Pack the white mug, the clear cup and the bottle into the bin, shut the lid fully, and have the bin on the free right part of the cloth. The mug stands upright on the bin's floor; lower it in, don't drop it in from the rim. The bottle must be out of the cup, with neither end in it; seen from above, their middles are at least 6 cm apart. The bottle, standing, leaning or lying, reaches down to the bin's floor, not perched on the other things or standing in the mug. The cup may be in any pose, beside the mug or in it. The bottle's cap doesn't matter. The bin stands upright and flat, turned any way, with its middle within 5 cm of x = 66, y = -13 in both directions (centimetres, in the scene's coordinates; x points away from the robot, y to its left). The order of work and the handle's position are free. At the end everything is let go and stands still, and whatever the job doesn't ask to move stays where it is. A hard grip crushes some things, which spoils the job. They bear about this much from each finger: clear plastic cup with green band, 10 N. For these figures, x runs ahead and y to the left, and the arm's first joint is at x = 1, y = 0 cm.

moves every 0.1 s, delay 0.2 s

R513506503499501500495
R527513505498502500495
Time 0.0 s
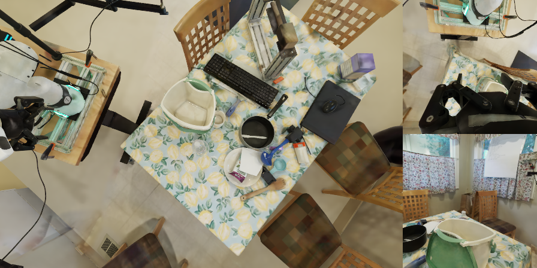C581 R379644283502597523528477593084e284587339

R539519508497502501500
R537518509498503501500
R539519510498503501500
R541519510498504500500
R545520511498504500500
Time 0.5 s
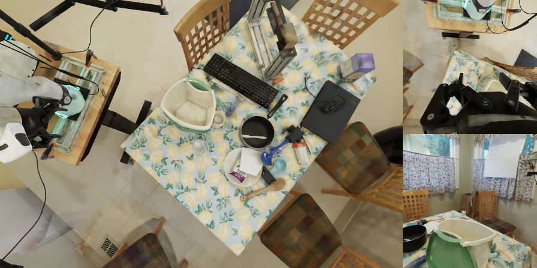C581 R387648284502598520529480594079e288585337

R537517510498504500500
R538518510498504500491
R540518510498504500491
R544519511498504499493
R537516510499504500500
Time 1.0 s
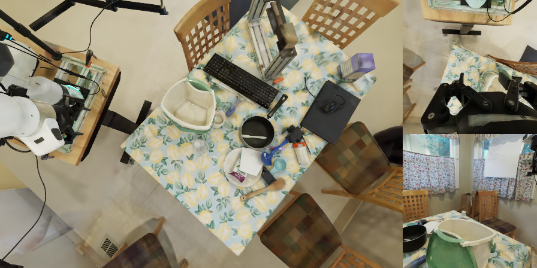C581 R401655286501599516531484594073e296581334

R539516509499504500500
R542516508498504500500
R547516509498505500500
R540513509498504500500
R541514509499504500491
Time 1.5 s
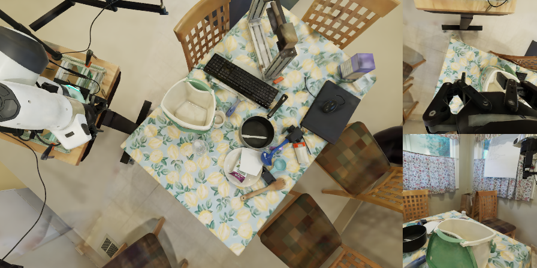C581 R414662289502599513534488593070e306578331

R543515508498504500491
R547517509498505500493
R540514508499504500500
R541516509499504501495
R543516508498504500495
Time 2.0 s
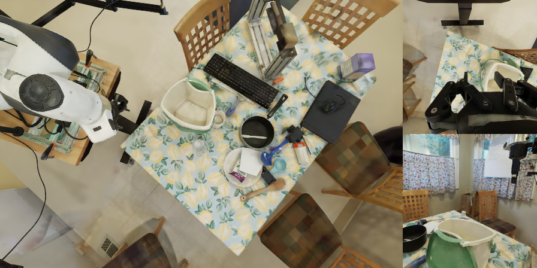C581 R428668292501600509537491593060e318576329

R548518509498504500500
R540515508498504500500
R541517508498504501500
R541520507498504501500
R545522506497504501500
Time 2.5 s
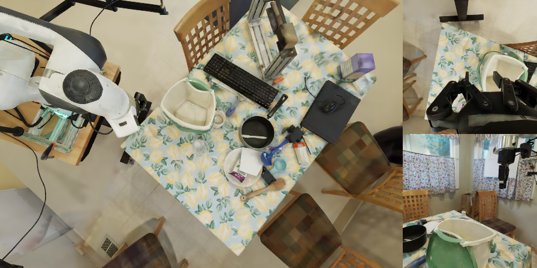C581 R441674295501600506539494592055e331576326

R538519505497503500500
R537524504497503501493
R536527503497503501493
R537531503496503501495
R531526502497502500500
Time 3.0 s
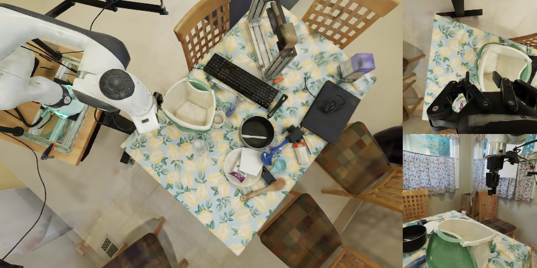C581 R453681297501600505542496591053e342578324

R530530503497502500500
R529533503497502500500
R528536503497502500500
R524532502
R521530502
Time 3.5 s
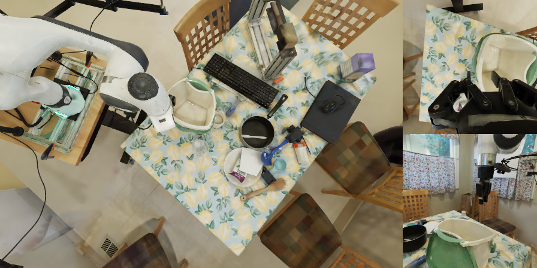C581 R463692299500600502543498590048e354582322

R517526500
R515523500
R512520500
R511516501
R509513501
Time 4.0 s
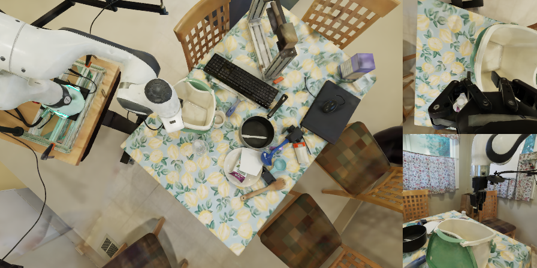C581 R469705300500600501544499590048e364587321

R508511501
R507510501
R507509501
R507510501
R507508500
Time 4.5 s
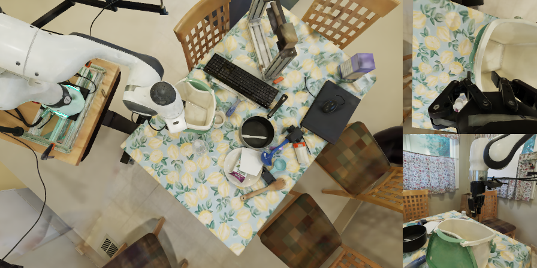C581 R471710300500600501544499590048e368589320

R506505500
R505503500
R504501500
R503500500
R502500501
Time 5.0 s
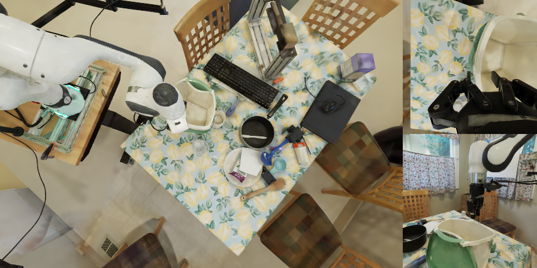C581 R472712300500600501544499590048e369590320

hold
hold
hold
hold
hold
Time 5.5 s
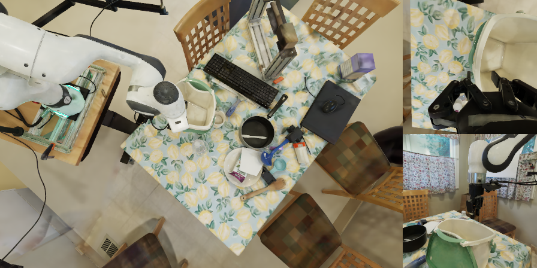C581 R473712300500600500545500589048e370591320

R499515498
R498530498
R498530498
R496536498
R496536498
R496529497
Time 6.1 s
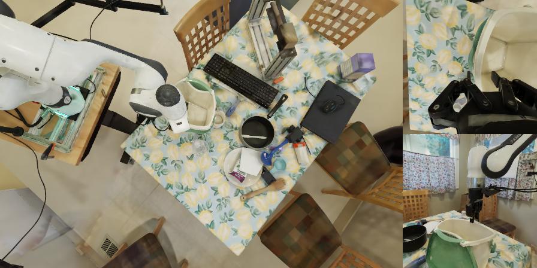C581 R474717300500600500545500589048e372592320

R496521497
R495511497500501500460
R496503497500501500460
R496498497500501500460
R496497497500500500465
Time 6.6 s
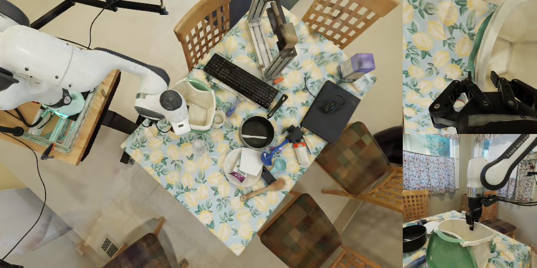C581 R474728300500600500545500589040e377597319

R496497497500500500474
R496497498500500500480
R496486498502500499480
R496475499503500498480
R495468495505496498490
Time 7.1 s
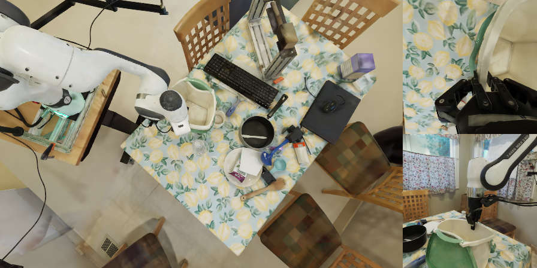C581 R474728300500600500545500589020e377597319

R493462493506492498490
R489468488506484499490
R485476485505479500490
R482482484505475500490
R481486484505473501490
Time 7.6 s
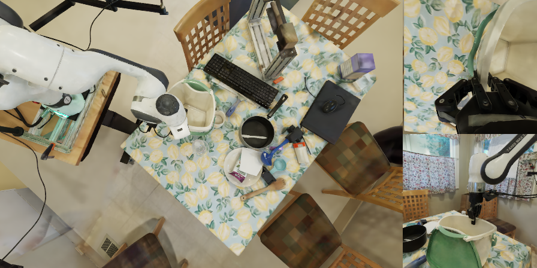C581 R473722295502600501538498592020e374595317

R477487483505473501490
R475486482504472500490
R469485482504474500490
R465485483504477500490
R465485486504480500490
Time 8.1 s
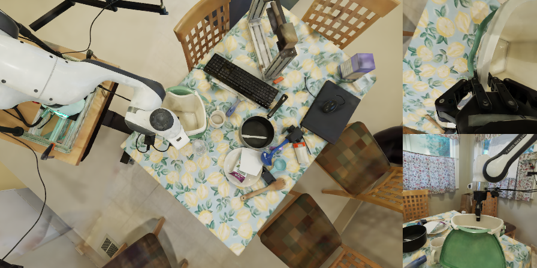C581 R467722285500600503508497600020e371594313

R475484494503486500490
R481490501503490499490
R486495505503493499490
R488499506503494499490
R490499505503495498490
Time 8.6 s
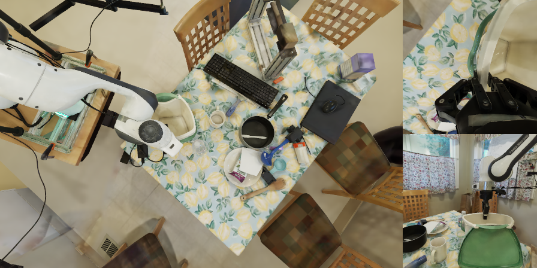C581 R458723278498600504490496599020e367591311

R494499504502496498490
R498498504502497497490
R500499504502497497490
R501500504502497498490
R502501504502497498490
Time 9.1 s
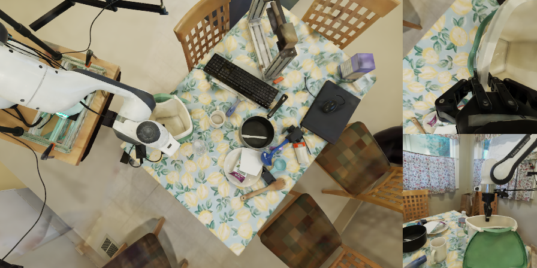C581 R455726278497600504487496599020e367591310

R503501503502497498490
R503501503502498498490
R502501503502498498490
R502501504503498498490
R502500504503498498490
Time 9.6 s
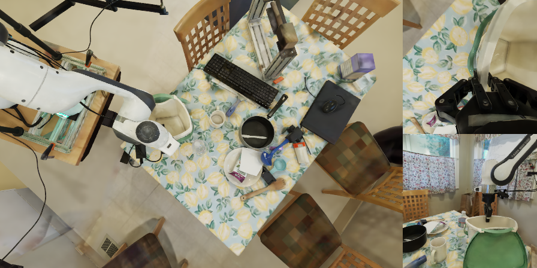C581 R454727278498600504487496599020e367591310

R502500504503498498490
R502500504502498498490
R502500504
R502499504
R501498503
R501497501
R501497499
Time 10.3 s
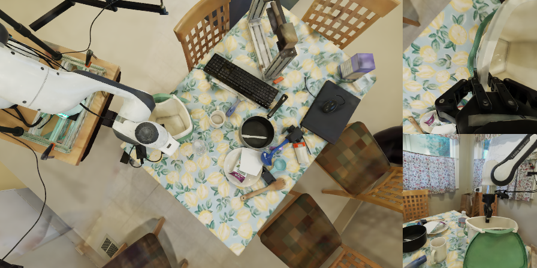C581 R455728279499600505485495599020e367592310

R500497498
R500497498
R500497499
R501497500
R501497500
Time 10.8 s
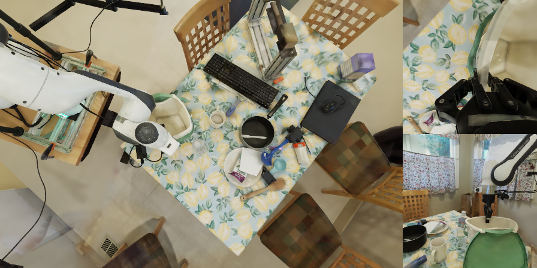C581 R455728279499600506485494599020e367592310

R501497500
R501497500500500500527
R500497500500500500527
R500498500500500500526
R497501501500500501518
R495482501501500502508
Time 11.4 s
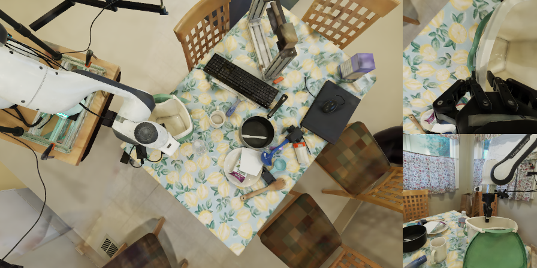C581 R456726279500600505485495599033e367591310

R495460502
R511450510500494502500
R526447519500488501500
R536466526499484501500
R540487527499483501500
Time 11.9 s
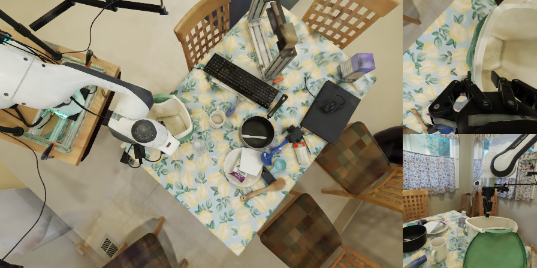C581 R458715280500600506482494598046e364589312

R541503525498483502500
R531512513498487502500
R534515510497487503500
R536514510497486502500
R542512514497484502500
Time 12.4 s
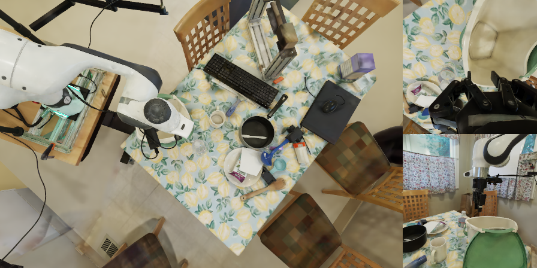C581 R471706292501600507464494593046e366589315

R535511511497487502500
R536512512497487502500
R538512513497486502500
R543512515497484502500
R536513511497487502500
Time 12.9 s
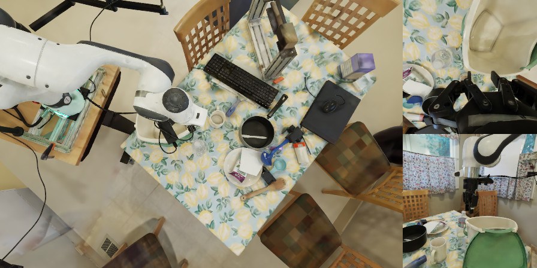C581 R482706299501600506448495585046e373595315

R538515511496487502500
R540516512496485502500
R544516515496484502500
R545525517496481501500
R545533516496479501500
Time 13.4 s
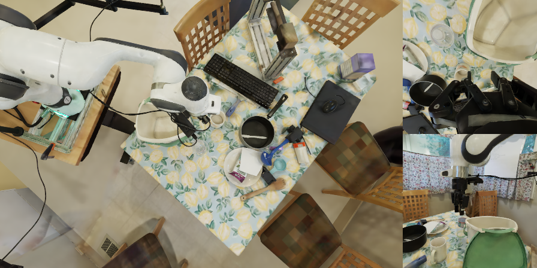C581 R495706306501600505433497575046e381602315

R536535510496482501500
R529544504496483501500
R523550500496483501500
R519551498496483501500
R515549497496485501500
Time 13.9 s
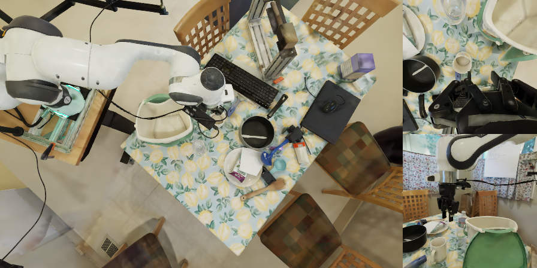C581 R507713314500600504418498557046e391613317

R513545497496488500500
R512539497497490499500
R511534496497492498500
R510530496497493498500
R509527496496494498500
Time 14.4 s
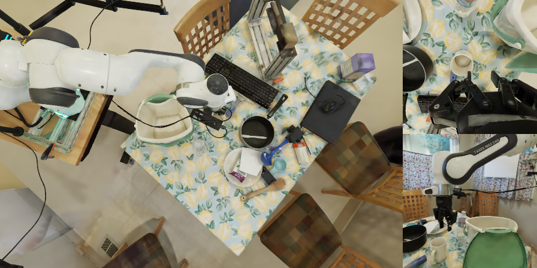C581 R509725315498600503410497543046e396622316

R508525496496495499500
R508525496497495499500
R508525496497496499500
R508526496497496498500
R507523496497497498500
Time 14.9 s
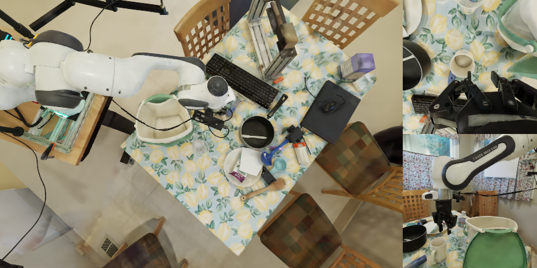C581 R510730315498600503407497536046e397625316

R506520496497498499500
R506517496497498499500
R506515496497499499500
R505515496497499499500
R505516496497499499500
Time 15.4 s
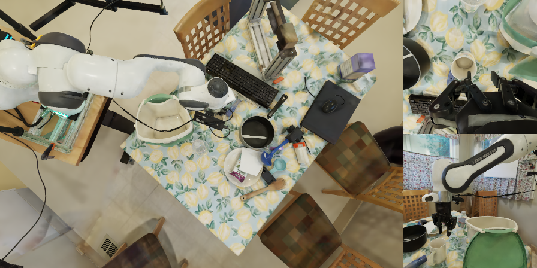C581 R510732315499600503406498534046e398626316

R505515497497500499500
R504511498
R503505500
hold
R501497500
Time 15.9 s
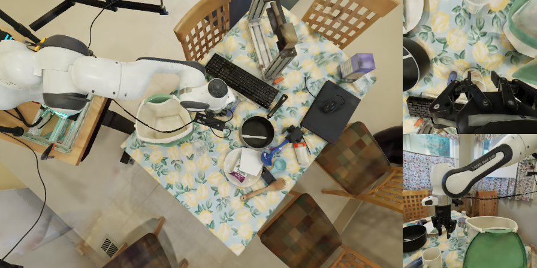C581 R511736314499600501405499532046e399629316

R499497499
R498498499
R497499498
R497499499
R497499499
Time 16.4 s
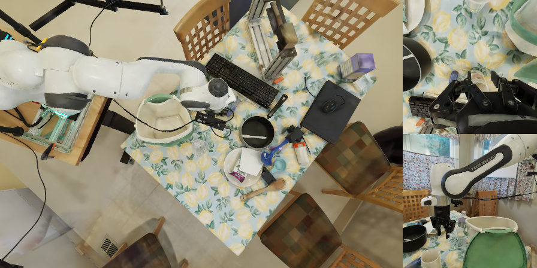C581 R512736314500600501406500533046e399630316

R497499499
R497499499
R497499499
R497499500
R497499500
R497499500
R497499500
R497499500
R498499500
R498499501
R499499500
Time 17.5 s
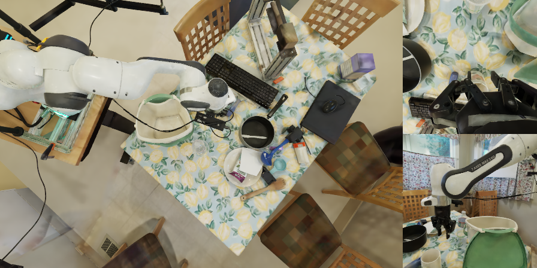C581 R512736314500600500406500533046e399629316

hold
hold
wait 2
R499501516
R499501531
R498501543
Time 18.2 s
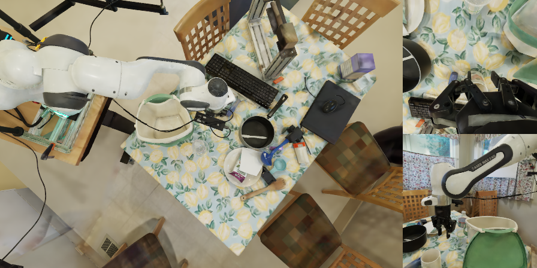C581 R511736314500600500406500533046e399629317

R499500540
R500500536
R500500529
R501501523
R501501520
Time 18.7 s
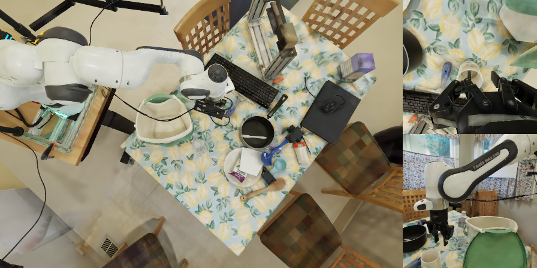C581 R510736327498600500406499533046e399628322

R502501517
R503501514
R503500512
R503500511
R503500511
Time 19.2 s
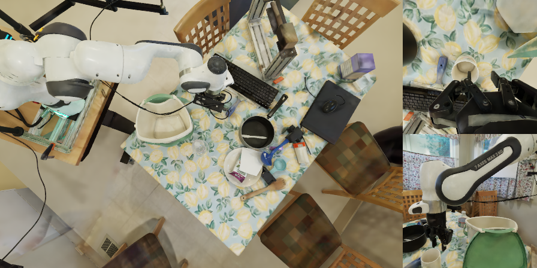C581 R510736334498600500406498533046e399628324

R503501512
R503501510
R504501508
R504500505
R504500503
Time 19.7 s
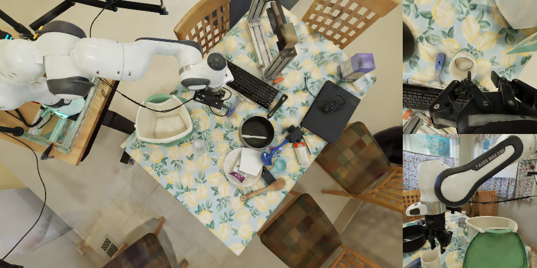C581 R509736337498600500406498533046e399627326

R504500502
R504500502
R503501502
R502501502
hold
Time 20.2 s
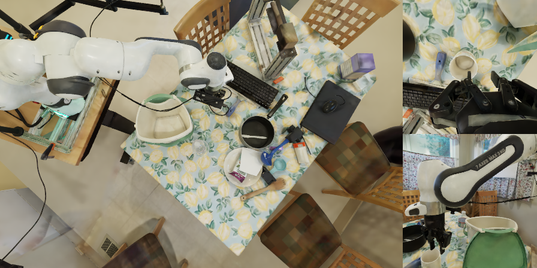C581 R510736338499600500406499533046e399627326

hold
hold
hold
hold
hold
